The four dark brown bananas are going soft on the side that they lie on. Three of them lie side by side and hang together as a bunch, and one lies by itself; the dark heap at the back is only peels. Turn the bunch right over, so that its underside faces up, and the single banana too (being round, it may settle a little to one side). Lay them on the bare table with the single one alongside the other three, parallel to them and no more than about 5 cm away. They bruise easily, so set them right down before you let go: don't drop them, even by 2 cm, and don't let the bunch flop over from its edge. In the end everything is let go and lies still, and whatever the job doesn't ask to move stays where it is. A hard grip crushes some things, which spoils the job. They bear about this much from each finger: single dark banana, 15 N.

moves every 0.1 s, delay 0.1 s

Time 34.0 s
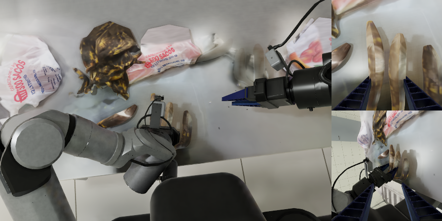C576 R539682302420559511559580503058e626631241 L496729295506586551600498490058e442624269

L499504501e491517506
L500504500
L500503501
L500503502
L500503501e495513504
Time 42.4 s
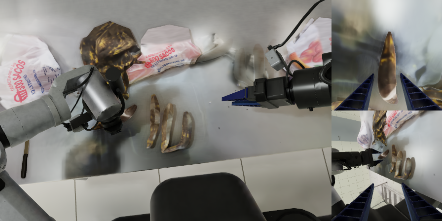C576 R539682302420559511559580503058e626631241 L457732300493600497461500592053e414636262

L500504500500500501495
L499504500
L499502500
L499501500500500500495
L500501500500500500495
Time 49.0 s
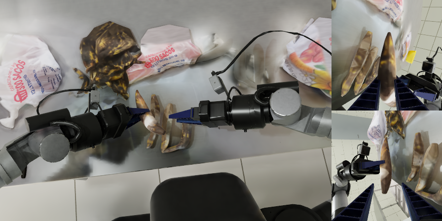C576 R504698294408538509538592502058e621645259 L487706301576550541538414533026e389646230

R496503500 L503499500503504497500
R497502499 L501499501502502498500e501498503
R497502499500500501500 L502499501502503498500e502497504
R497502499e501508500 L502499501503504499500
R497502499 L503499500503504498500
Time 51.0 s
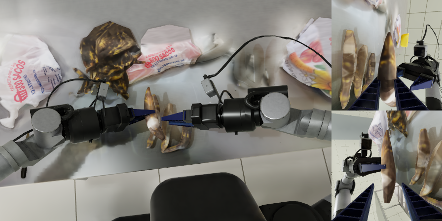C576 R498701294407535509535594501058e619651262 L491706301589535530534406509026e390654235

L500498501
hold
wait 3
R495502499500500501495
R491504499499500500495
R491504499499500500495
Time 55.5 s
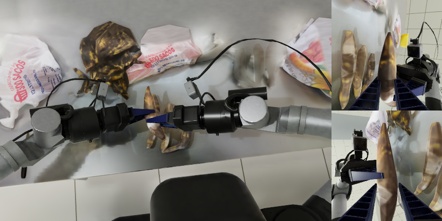C576 R487706294407536509536593500045e612655271 L491705301589535530534406509026e391654235

R500500500500500500506
hold
hold
hold
R500500500500500500506
hold
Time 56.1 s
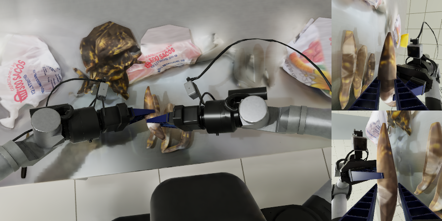C576 R487706294407536509536593500043e612655271 L491705301589535530534406509026e391654235

hold
R500500500500500500506
hold
hold
R500500500500500500506
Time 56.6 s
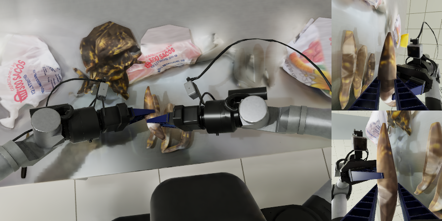C576 R487706294407536509536593500040e612655271 L491705301589535530534406509026e391654235

hold
hold
R500500500500500500506
hold
hold
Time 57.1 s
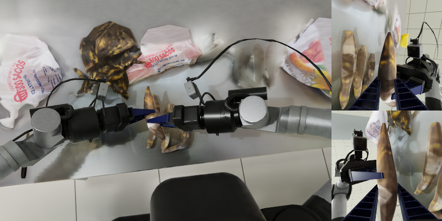C576 R487706294407536509536593500036e612655271 L491705301589535530534406509026e391654235

hold
hold
R500500500500500500505 L500500500500500500530
L500500500500500500530
L500500500500500500519
hold
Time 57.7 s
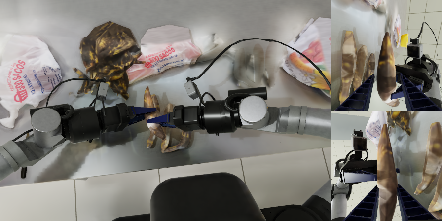C576 R487706294407536509536593500035e612655271 L491705301589535530534406509053e390654235

hold
hold
R500500500500500500505
R501500500 L495498498
R502500500 L490496497
R503500500 L487496496
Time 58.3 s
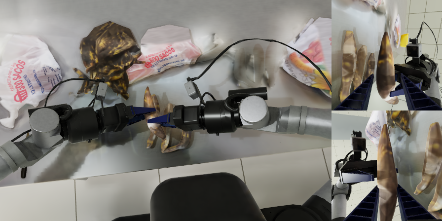C576 R488706294407536509536593500033e612654271 L489704301589535530534406509055e390652234

R502499500 L490497497
R503499499500501497500 L490497497500500501500
R505499499500501494500 L488496496500500502500
R507499499501500492500 L487495495
R504500499501500495500 L493496497
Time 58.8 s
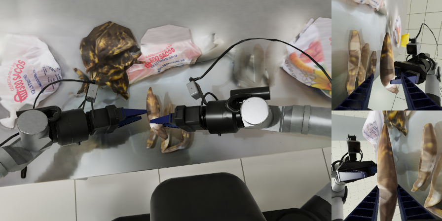C576 R490706293409541510541591499033e612648270 L484702299588536530535407509055e389649230

R506500499501501492500 L493497497500500503500e500487496
R511502498500502487500 L490496496499500504500e500483494
R511499500502501487500 L489495497500500504500
R512500499502501488500 L491496497499500504500
R514501498501502488500 L492496496499500504500
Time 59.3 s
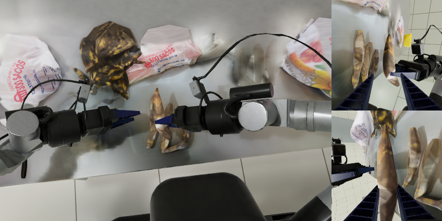C576 R494707293418556512557582499033e606631270 L479700298586541530540409510055e389643227

R515501498501501487500 L492495496500500504500
R509501499501501492500 L495497497
R509501499501501493500 L496497498
R513503498500501491500 L495498498500501502500
R514502498501501490500 L494497499500500503500
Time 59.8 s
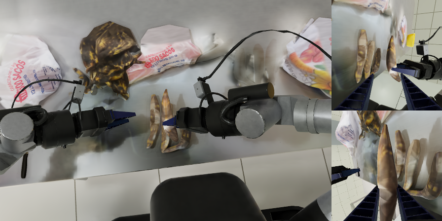C576 R501708292430569515570571499033e598615267 L476698296584545530544411510055e388640224

R514502498501502490500 L494497499500500504500
R514502498501501490500 L495498498499500503500
R515503499501501491500 L497497498500500502500
R515504499500501492500 L497498498500500503500
R515504498500501491500 L497498498500501503500
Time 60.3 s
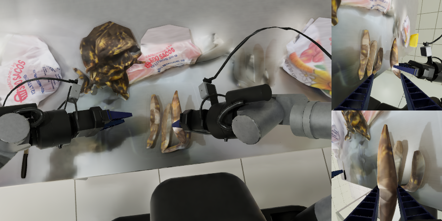C576 R508709291443580517581559498033e590604261 L473697295582549530549413511055e389638222

R513503499501502492500 L497498499500501502500
R512503499501501493500 L496499500499500502500
R513505499500501492500e488491494 L496498500500500503500
R514506499500502492500 L497498500500500503500
R513506499501501492500 L498498499
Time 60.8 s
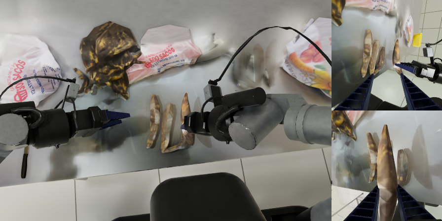C576 R515712290455587519589546496033e583598258 L472696295579553529552416511055e389636221

R513505498501501492500 L498498499500500502500
R512506499501501492500 L498498499
R512508499500501492500 L499498499500500502500
R512509499500502492500
R512509500501502491500 L499498499500501502500
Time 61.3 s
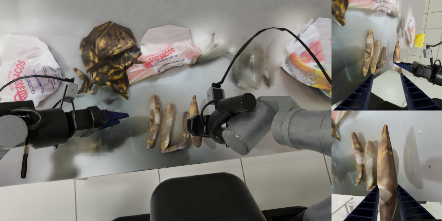C576 R521716290468593521594533495033e573594255 L471695295578556529555417512055e389635220

R510508500501501492500 L498499499
R509509499500501492500
R508511500500502492500
R508511500501501492500
R506510500501501492500
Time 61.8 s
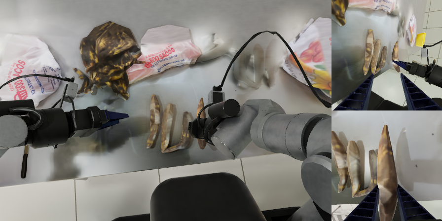C576 R526721289483596522598519493033e560593254 L471694294577557529556418511055e389635220

R506511499500500493500
R502507500501500496500
R501506500500500496500
R502507499500500495500
R501508500500501495500
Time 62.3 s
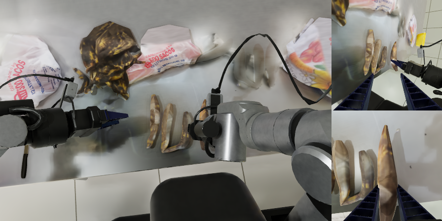C576 R529725289493597524599509492033e558596259 L471694294577557529556418511055e389635220

R501508499500500495500
R501507500500500496500
R501506500500500496500
R500505500500500497500e505509512
R499504500e508509511
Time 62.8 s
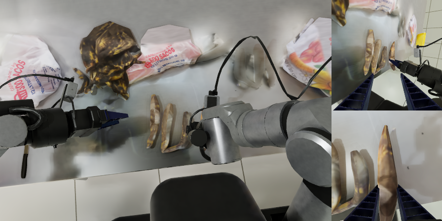C576 R530728289501597524600501491033e558600264 L471694294577557529556418511055e389635220

R499504500
R499504501
R500504501e510509510
R501504501e515511512
R499504499
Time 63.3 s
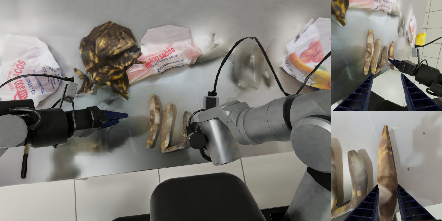C576 R531730289502597524600500491033e562603269 L471694294577557529556418511055e389635220

R499503499
R500503500e511510509
R500503500e515514512
R499502499
R498502500
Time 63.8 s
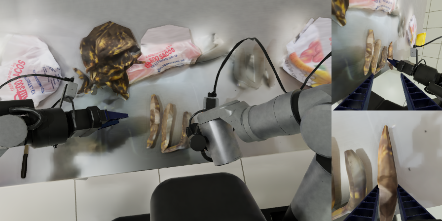C576 R531732289502597524600500491033e567608273 L471694294577557529556418511055e389635220

R499503501e510511508
R500503500e513514510
R499503500
R499503500
R499502500e507510506
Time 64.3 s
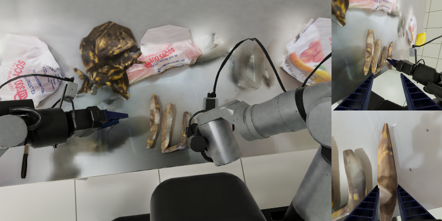C576 R531733289502597524600500491033e570611276 L471694294577557529556418511055e389635220

Re508509506
hold
hold
hold
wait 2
R500500500500501500515
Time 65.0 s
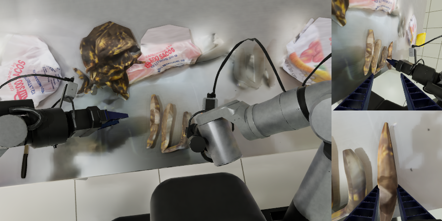C576 R530734289502597524600500491033e572614277 L471694294577557529556418511055e389635220

R500500500500501500515
R500500500500500499511
hold
hold
hold
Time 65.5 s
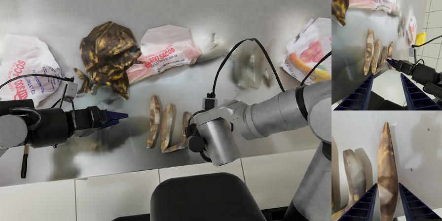C576 R530734289502597524600500491045e572613277 L471694294577557529556418511055e389635220

R501494500
R501488500
R499485500
R499488500e512500498
R499487500e514502498
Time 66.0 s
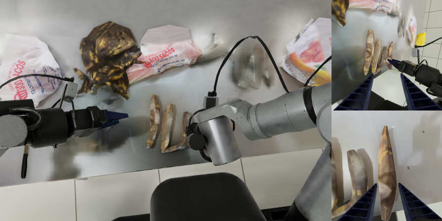C576 R531729289503597524600500490045e574612275 L471694294577557529556418511055e389635220

R499487498
R499486499
R499485500
R499485500
R499485500
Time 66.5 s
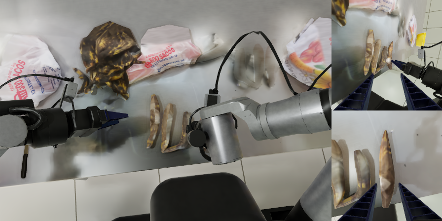C576 R531723288503597523600499490045e579611273 L471694294577557529556418511055e389635220

R499485501
R499485501e510498495
R499489501e508500497
R499495500
hold
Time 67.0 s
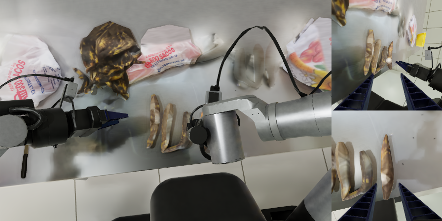C576 R530717288503597524600500491045e582609271 L471694294577557529556418511055e389635220

hold
hold
hold
hold
hold
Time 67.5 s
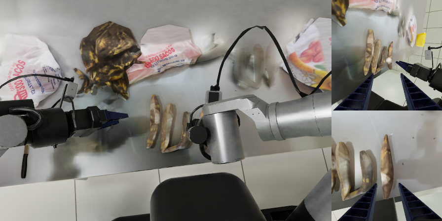C576 R530716288503597524600500490045e582609271 L471694294577557529556418511055e389635220

hold
hold
hold
hold
hold
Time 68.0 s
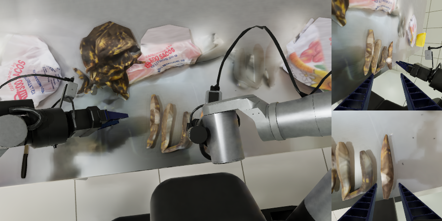C576 R530716288503597524600500490045e582609271 L471694294577557529556418511055e389635220

hold
hold
hold
hold
hold
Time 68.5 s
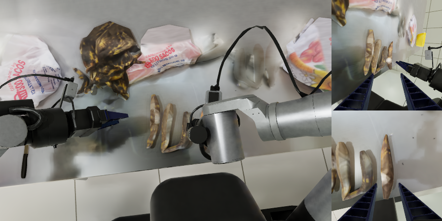C576 R530716288503597524600500490045e582609271 L471694294577557529556418511055e389635220

done
